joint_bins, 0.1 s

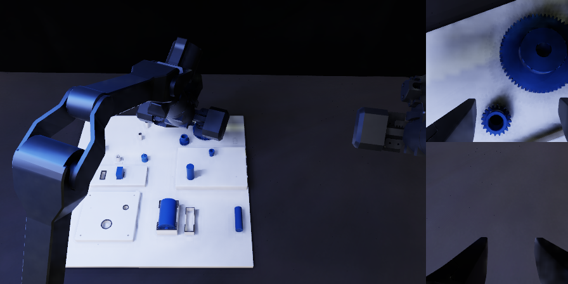R joints -8 67 57 -36 1 1, 332 -301 212, 69 -11 -71, -16 -99 0, 28. L joints -20 124 95 -34 0 -2, 485 71 58, 42 -15 -89, -32 -95 1, 47. Camera -117 2 705, 65 2 -76, 2 -100 0

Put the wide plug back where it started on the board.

128 128 128 128 128 128 84 133 113 106 133 125 123 139
